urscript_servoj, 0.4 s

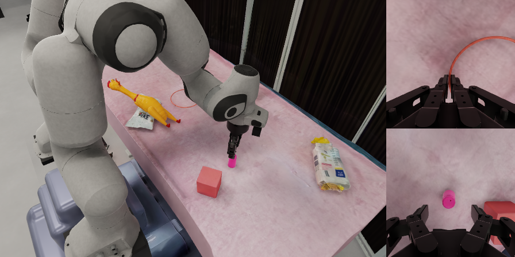R joints 4 8 -1 -143 1 151 10, 473 -229 100, 0 0 -100, -80 -60 0, 68. L joints -1 28 0 -122 -1 151 6, 580 242 43, 3 -1 -100, -78 -62 -2, 5. Camera -1 -704 843, 38 60 -70, 84 -54 0
servoj([0.0704, 0.1358, -0.0243, -2.4909, 0.0101, 2.6270, 0.1747]) # right
rq_move(50) # right
servoj([-0.0234, 0.4871, 0.0087, -2.1270, -0.0145, 2.6403, 0.1118]) # left
rq_move(241) # left

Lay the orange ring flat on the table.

rq_move(49) # right
servoj([-0.0416, 0.4665, 0.0178, -2.1325, -0.0072, 2.5980, 0.0795]) # left
rq_move(255) # left
